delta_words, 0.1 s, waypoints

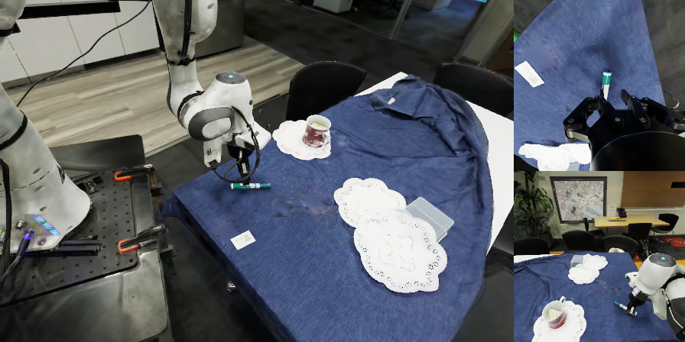R 16 637 587, 14 99 2, -18 0 98, 46. Camera 677, 6 72 69, 100 -9 0

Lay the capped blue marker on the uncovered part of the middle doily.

R right 2 up 3 near 16 cw 4 tipright 1 open 1
